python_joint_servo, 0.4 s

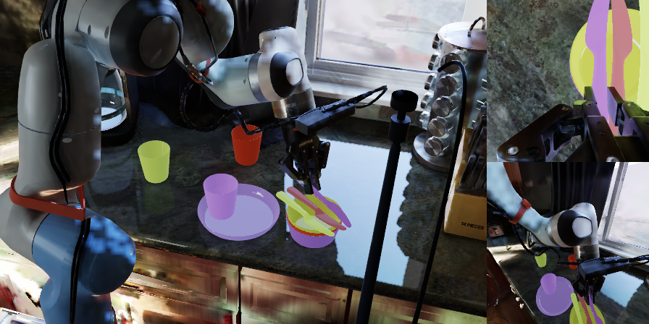R joints -17 11 -8 -122 -27 127 -63, 464 -299 92, -22 -33 -92, -83 56 0, 18. Camera -547 -463 889, 77 25 -59, 30 -95 0
arm.servo_j([-0.289, 0.200, -0.143, -2.126, -0.464, 2.211, -1.108])
arm.gripper.move(0.018)

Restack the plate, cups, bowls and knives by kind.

arm.servo_j([-0.291, 0.217, -0.144, -2.112, -0.467, 2.213, -1.091])
arm.gripper.move(0.031)
